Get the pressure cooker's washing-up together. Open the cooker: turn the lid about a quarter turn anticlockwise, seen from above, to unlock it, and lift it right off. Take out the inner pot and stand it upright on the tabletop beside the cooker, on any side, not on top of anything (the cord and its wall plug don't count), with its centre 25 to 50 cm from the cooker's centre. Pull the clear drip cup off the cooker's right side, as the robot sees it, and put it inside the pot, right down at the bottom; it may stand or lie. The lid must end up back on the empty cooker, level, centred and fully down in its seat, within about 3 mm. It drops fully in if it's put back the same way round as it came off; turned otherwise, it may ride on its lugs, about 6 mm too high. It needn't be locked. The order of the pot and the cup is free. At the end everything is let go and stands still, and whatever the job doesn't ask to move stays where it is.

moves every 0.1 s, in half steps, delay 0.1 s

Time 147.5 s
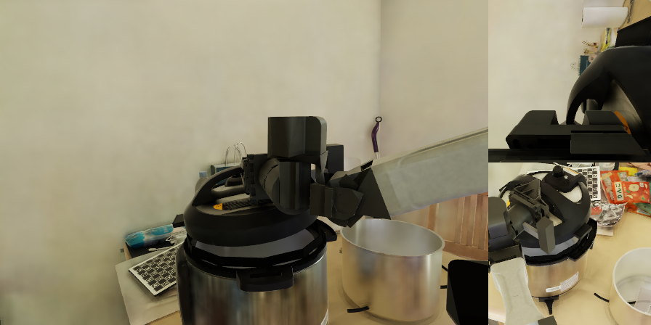C508 R498520380490497599501600503010

R506508498493500507490
R509510499491500508490
R510512501491500508490
R512510500491502508490
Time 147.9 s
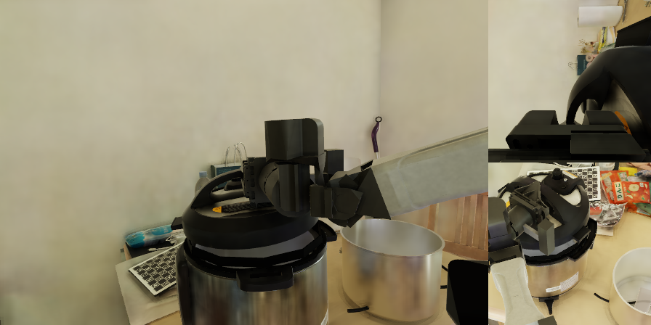C508 R498522380490501599499600499010

R513504499493502507490
R514498500496502505490
R514492500
R514488500
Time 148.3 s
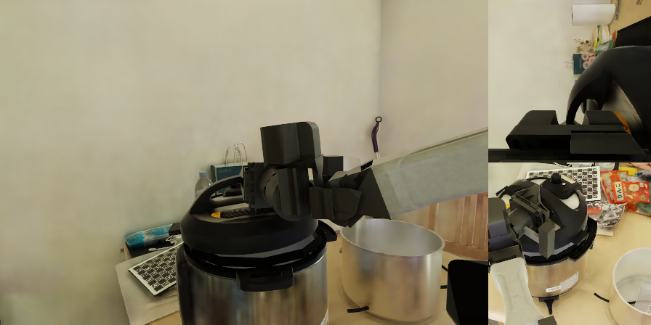C508 R497525379489504599497600495010

R517486501
R518484503501506502490
R517486501501506502490
R515490502
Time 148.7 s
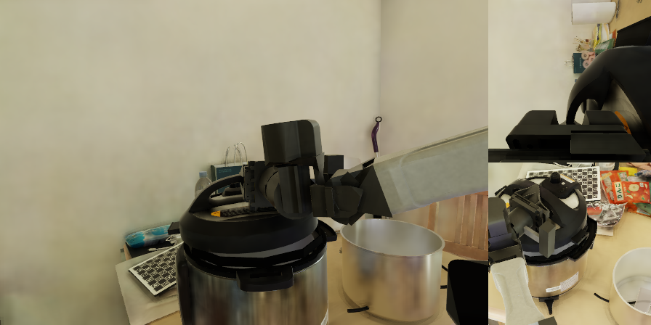C508 R498524379488504599496600495010

R511498502
R506508501
R499514503
R497516502
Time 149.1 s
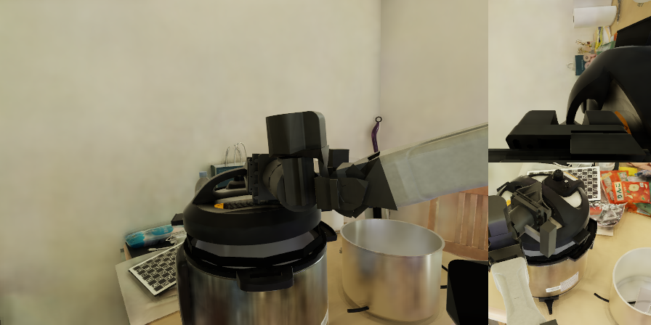C508 R500521379490503599495600496010

R496516500
R496514500
R496514500
R496512500
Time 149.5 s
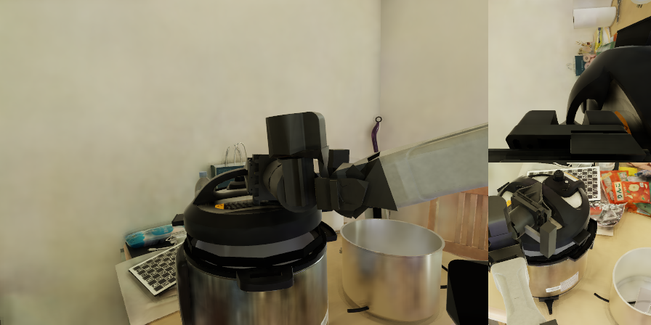C508 R500522379491503599495600496010

R496510500
R496508500
R496508500
R496508500
R496516500
R496526498
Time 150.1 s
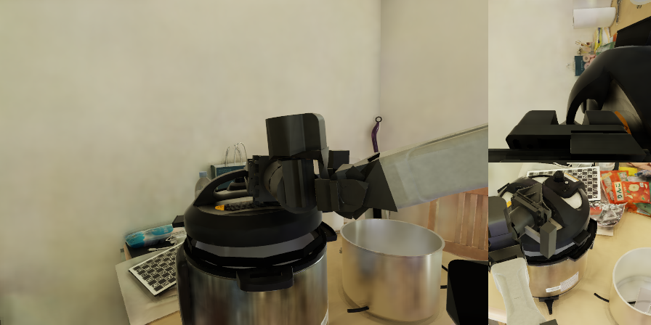C508 R500522379491504599495600496010

R496532498
R496530498
R494524499
R494528499
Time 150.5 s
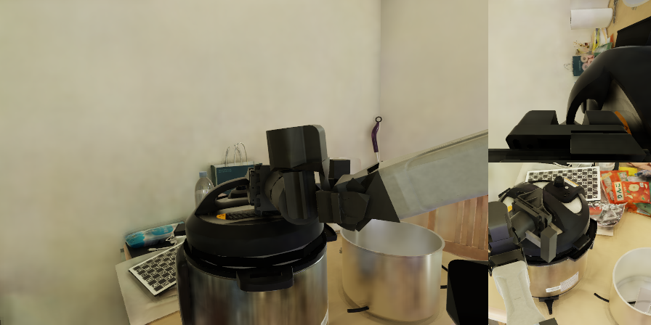C508 R500526379491504599495600495010

R494532499
R494532499
R493534500
R493540500
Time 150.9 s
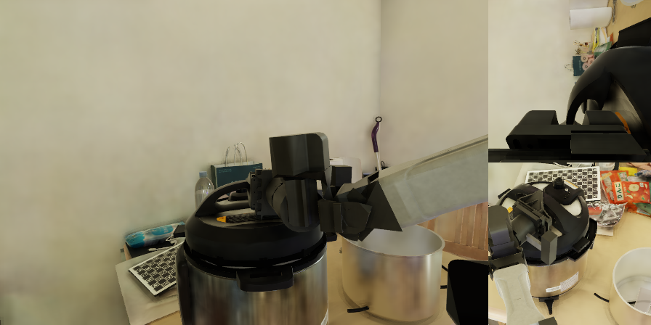C508 R501527379490503600494600496010

R493546500
R491552501
R491552501495498496490
R491554501494498494490
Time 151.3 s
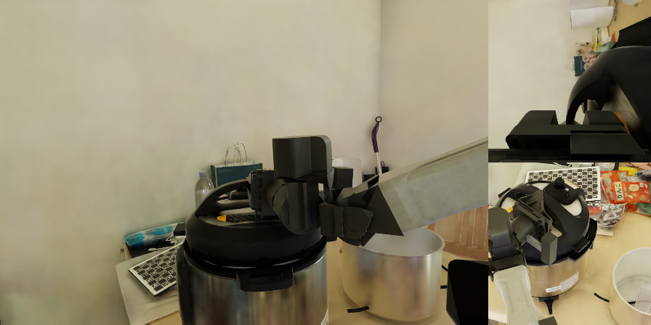C508 R501527379492501600492600499010

R488556500493498493490
R487556501493498493490
R487558501493496493490
R487558501493496493490
R487556501493496493490
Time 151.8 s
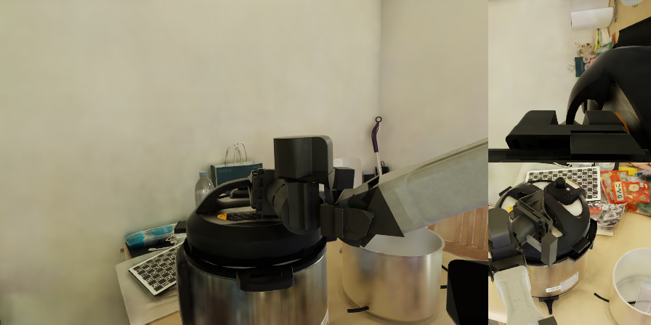C508 R501526379492500600491600499010

R486556500492496491490
R487556501492496491490
R487536501495496492490
R494524506496500490490
